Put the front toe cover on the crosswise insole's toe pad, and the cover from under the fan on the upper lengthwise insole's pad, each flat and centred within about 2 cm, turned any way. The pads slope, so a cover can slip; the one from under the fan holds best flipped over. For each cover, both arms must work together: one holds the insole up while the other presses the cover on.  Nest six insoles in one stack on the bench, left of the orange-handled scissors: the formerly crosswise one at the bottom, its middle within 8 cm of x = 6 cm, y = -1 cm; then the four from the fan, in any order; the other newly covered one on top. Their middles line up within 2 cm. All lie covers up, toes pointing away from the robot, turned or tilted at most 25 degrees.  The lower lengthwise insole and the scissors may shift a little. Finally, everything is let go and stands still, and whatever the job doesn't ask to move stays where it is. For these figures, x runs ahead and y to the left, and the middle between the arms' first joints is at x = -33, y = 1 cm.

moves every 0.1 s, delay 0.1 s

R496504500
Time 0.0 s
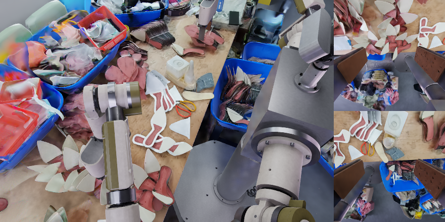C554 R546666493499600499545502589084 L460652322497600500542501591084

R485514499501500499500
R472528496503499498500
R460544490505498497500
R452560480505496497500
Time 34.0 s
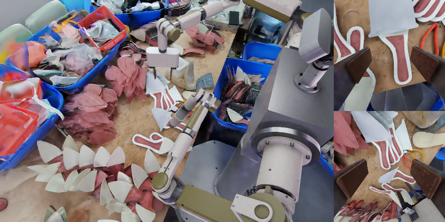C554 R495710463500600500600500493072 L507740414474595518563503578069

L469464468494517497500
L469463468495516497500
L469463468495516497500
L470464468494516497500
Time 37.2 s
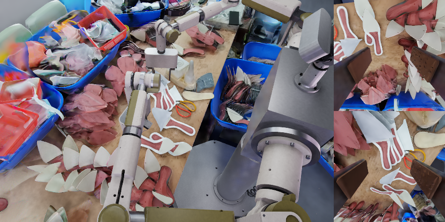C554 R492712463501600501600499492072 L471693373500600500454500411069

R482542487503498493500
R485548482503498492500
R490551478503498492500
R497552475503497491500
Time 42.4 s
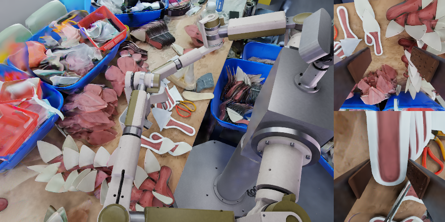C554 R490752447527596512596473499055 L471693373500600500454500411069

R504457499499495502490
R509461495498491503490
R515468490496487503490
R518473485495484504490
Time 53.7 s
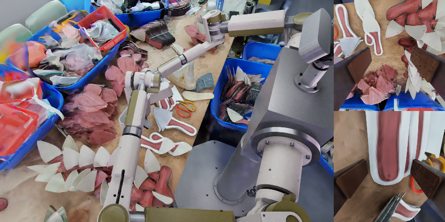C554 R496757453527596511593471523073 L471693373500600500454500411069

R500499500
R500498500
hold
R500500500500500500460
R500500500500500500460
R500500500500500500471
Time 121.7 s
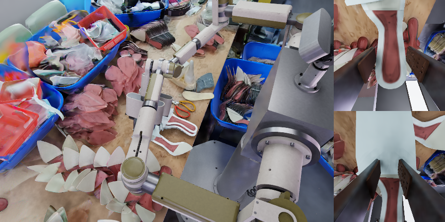C554 R479724396481588456594504466029 L472703374486591460592497460052

R499502500
hold
hold
hold
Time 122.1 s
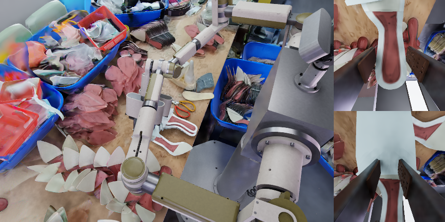C554 R478725396481588456594504466029 L472703374486591460592497460052

hold
R500499500498498501500
R498495501494496503500
R497493502493496504500
R498497503497499502500
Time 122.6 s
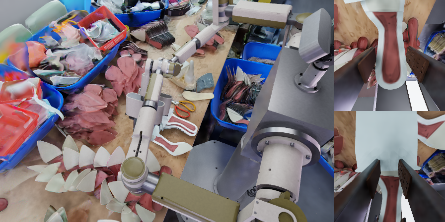C554 R477723396480585451595505470029 L472703374486591460592497460052

hold
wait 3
R500501500
R500502500
R500502500
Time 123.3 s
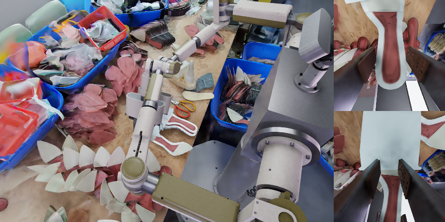C554 R477723397479584449595506470029 L472703374486591460592497460052

hold
R500502500
R500503500
R500503500
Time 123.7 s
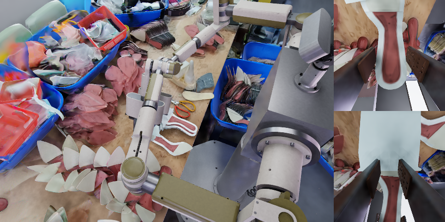C554 R477724397479584449595506470029 L472703374486591460592497460052

hold
R500501500
R499502499
R499502499
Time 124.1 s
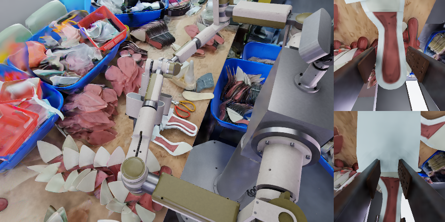C554 R477725397479584449595506470029 L472703374486591460592497460052

R500502499
R500500500
R500500500
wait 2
R500500499
R500500498
R501501498
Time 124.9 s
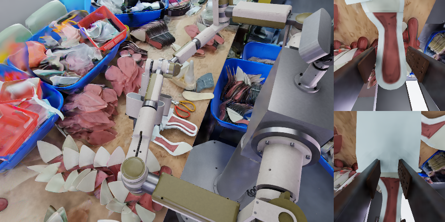C554 R477725396479583449595506470029 L472703374486591460592497460052

hold
R501500498
R501500498
R501501498
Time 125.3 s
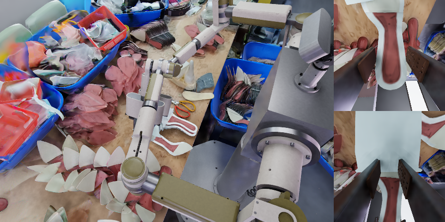C554 R477725396479583449595506470029 L472703374486591460592497461052

hold
R500500498
R501500497
R501501497
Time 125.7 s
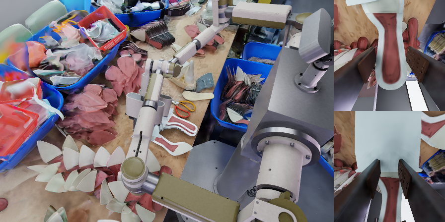C554 R477725395479583449595506470029 L472703374486591460592497460052

hold
hold
R500502500
R500503499
R500503499
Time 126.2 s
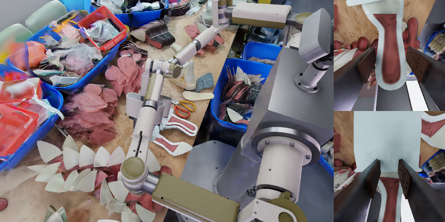C554 R477726395479583449595506470029 L472703374486591460592497460052

hold
R500501500
R500502500
R500503499
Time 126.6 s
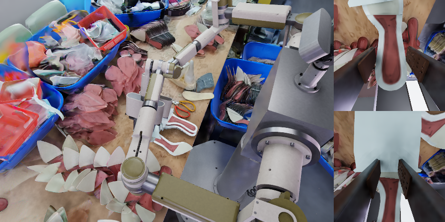C554 R478726394479583449595506470029 L472703374486591460592497460052

R499503499
hold
hold
hold
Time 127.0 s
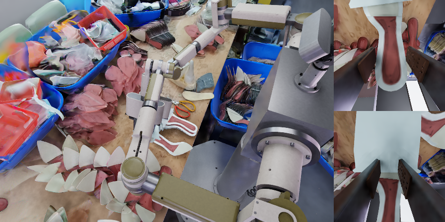C554 R477727393479583449595506471029 L472703374486591460592497460052

hold
R500498502498501501500
R500495506493502502500
R500495509492502502500
R501499507496501500500
R500500502
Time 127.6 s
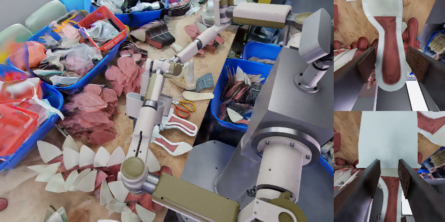C554 R477726396476579443595506468029 L472703374486591460592497460052

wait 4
R500501500
R500502500
R500502500
R500502500
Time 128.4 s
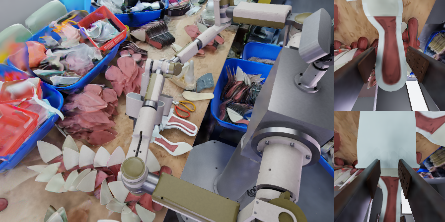C554 R478726396476578443595505468029 L472703374486591460592497460052

R500502500
R500503500
R500503500
hold
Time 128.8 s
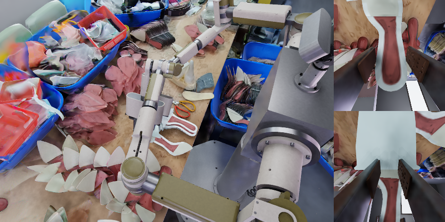C554 R478727396477578443595505468029 L472703374486591460592497460052

R500502499
R500502499
R500502498
R499502499
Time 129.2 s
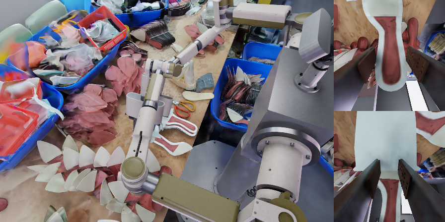C554 R478728396477579443595505468029 L472703374486591460592497460052

R499502499
R500501499
hold
hold
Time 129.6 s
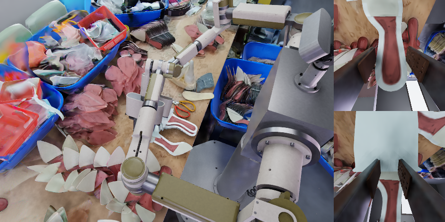C554 R477728395477579443595505468029 L472703374486591460592497460052

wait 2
R500500499
R499500498
R499500497
R499500497
hold
R500500499
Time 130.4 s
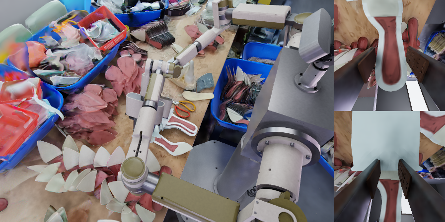C554 R477728394477578443595505469029 L472703374486591460592497460052

R500500498
R499500497
R499500497
hold
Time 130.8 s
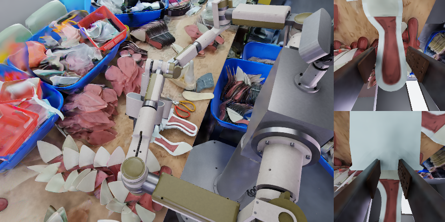C554 R477728393477578443595505469029 L472703374486591460592497460052

R500500499
R499500498
R499499497
R500499497
